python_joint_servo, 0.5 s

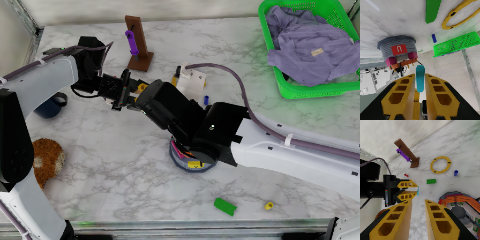R joints 62 99 79 -26 30 64, 303 57 190, 73 27 -62, -7 -88 -47, 21. L joints -7 112 79 -50 60 -78, 348 104 121, -8 -87 -48, 93 -24 29, 15. Camera -4 8 696, 45 4 -89, -1 -100 -5
right.servo_j([1.078, 1.723, 1.378, -0.454, 0.525, 1.109])
right.gripper.move(0.021)
left.servo_j([-0.127, 1.949, 1.372, -0.875, 1.054, -1.361])
left.gripper.move(0.015)

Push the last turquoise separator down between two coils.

right.servo_j([1.036, 1.823, 1.406, -0.370, 0.483, 1.090])
left.servo_j([-0.127, 1.951, 1.376, -0.875, 1.054, -1.362])
left.gripper.move(0.000)
